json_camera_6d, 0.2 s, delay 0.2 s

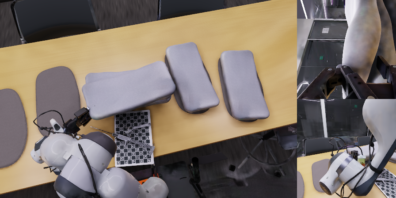R -273 46 1200, 70 -65 31, -1 42 91, 49. Camera 1299, 2 -42 -91
{"arm": {"position": [-0.273, 0.046, 1.200], "rotation": [0.715, 0.640, -0.282, -0.014, 0.416, 0.909], "gripper": 0.049}}

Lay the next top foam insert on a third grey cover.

{"arm": {"position": [-0.273, 0.036, 1.174], "rotation": [0.714, 0.640, -0.283, -0.016, 0.419, 0.908], "gripper": 0.009}}
